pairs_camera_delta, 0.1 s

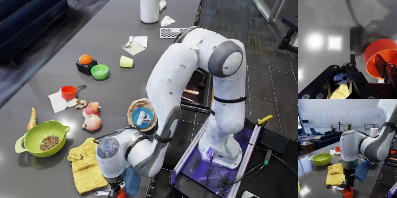R -125 377 870, 0 67 74, -24 72 -65, 34. Camera 928, 0 -68 -73

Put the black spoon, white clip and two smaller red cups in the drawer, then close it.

position x=-2 y=+7 z=+7 rotation rx=-0.2 ry=-0.3 rz=+0.3 grip=-34
